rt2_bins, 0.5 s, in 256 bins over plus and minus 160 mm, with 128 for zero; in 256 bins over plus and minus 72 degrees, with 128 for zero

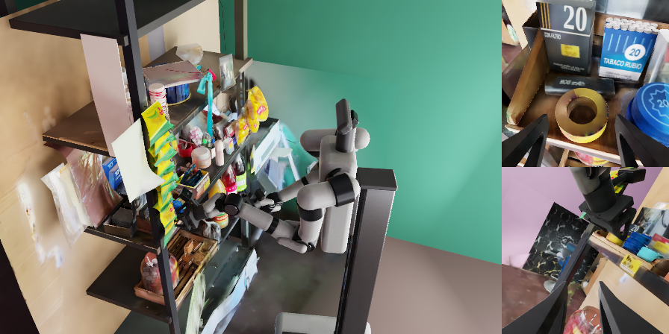R 421 -83 -37, 56 79 26, 63 -60 49, 26. L 621 64 36, 92 -2 -38, -2 -100 -1, 57. Base. Camera 185 1380 1197, 9 -82 -56, -99 -11 0

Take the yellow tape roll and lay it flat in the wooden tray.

0 128 128 128 128 128 128 181 101 132 147 128 121 125 97 128 128 128
